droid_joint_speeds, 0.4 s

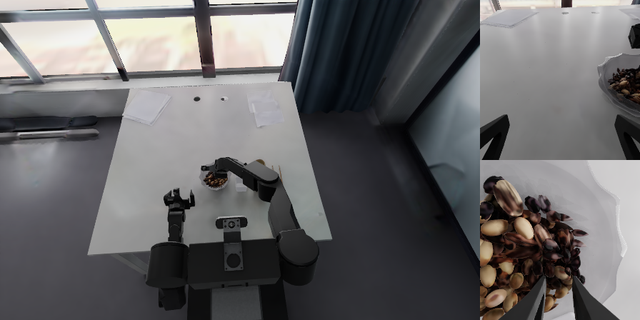R joints -66 -5 92 -33 -37 32 40, 587 61 50, 33 16 -93, 94 -4 33, 25. L joints -6 -8 4 107 7 -2 -32, 433 254 125, 94 0 -34, -1 -100 -3, 99. Camera -176 -9 1321, 55 -3 -83, -6 -100 0

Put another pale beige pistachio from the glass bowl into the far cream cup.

[0.02, -0.15, 0.06, 0.34, 0.06, 0.08, -0.21, 0.74, 0.00, 0.00, 0.00, 0.00, 0.00, 0.00, 0.00, 0.01]
